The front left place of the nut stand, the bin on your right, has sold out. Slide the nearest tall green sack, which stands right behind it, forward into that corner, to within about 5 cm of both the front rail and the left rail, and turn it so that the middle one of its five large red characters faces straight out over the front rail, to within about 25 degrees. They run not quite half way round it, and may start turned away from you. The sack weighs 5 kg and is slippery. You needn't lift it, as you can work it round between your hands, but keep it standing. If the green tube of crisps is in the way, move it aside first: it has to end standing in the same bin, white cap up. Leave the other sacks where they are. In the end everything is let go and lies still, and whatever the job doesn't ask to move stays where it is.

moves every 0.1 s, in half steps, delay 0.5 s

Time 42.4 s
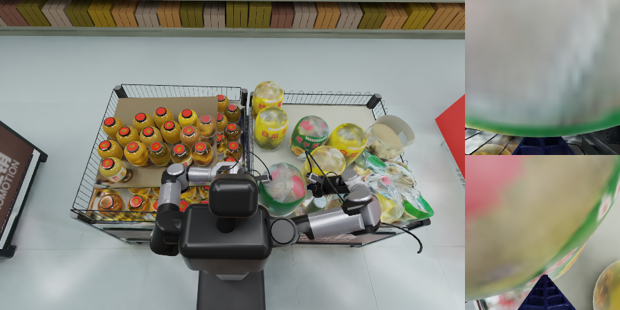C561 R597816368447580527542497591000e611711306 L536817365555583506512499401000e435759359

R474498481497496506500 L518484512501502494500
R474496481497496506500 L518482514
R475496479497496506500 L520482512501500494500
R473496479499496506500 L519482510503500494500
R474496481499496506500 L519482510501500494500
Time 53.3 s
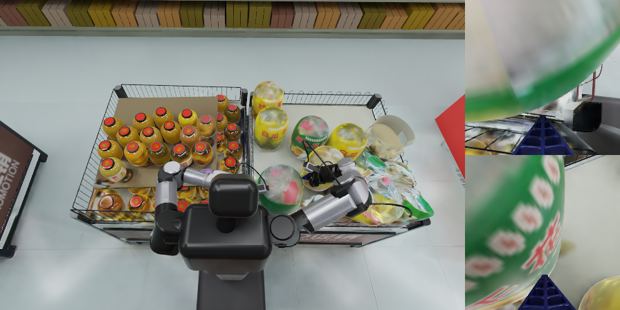C561 R594816383444579525540500592000e606714323 L532816350558581505511499401000e430756360

R494502497 L501502512
R493502495 L501502512
R493502495 L503502512
R494502497 L501502512
R496502496 L501502512
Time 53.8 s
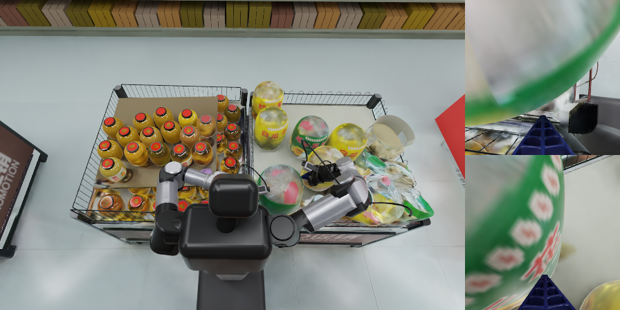C561 R592816384443579525540500592000e605714324 L533816349558581505511499401000e431756360

R495502495 L502500514
R493502495 L504500514
R491502495 L502500514
R491500493 L503502512
R491500493 L501502512
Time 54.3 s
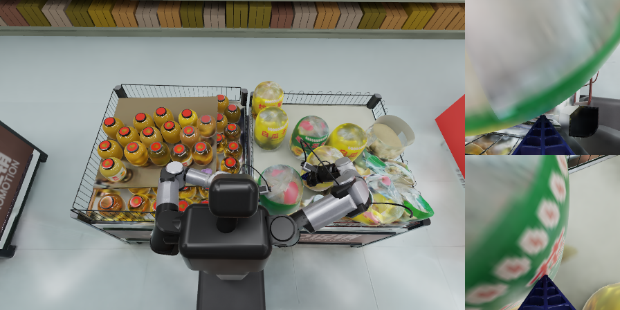C561 R591816383443579525540500592000e605713323 L535816349558582505511499401000e432756360

R491502495 L499500512
R491502495 L499500512
R491502495 L499500512
R491502495 L499500512
R491502495 L499500512
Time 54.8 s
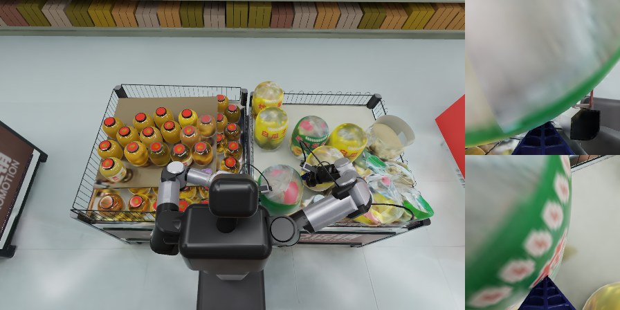C561 R591816383444579526540499592000e606712322 L536816350557582505511499401000e434756360

R491502495 L499500512
R491502495 L499500512
R491502495 L499500512
R491502495 L499500512
R491502495 L499500512
R491502495 L499500512
R491502495 L499500512
R491502495 L499500512
R483502490 L505496511
R472502483 L511492511
R474502483 L510492517
R476502481496496504500 L507492521
R479502478495496505500 L505492528
R481502474495496505500 L504492534506496497500
R483502474495494507500 L504490538506496497500
R483504474495494507500 L503490540506496497500
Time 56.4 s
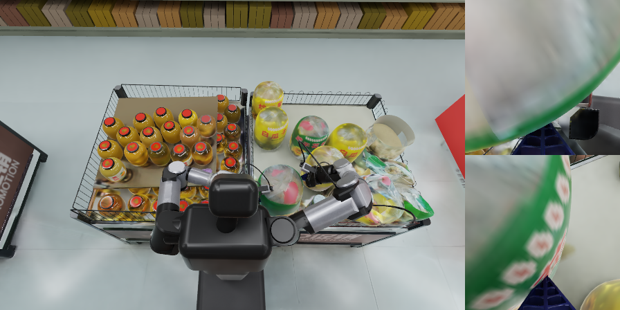C561 R591816383446580527542497591000e606712320 L536817349556583505511498401000e435756360

R485504472495496505500 L503490544506494497500
R487502471495496505500 L503488546508494497500
R485502474495496505500 L503488546508494497500
R485502474495496505500 L504488548508494497500
R485502474495496505500 L505488546507496495500
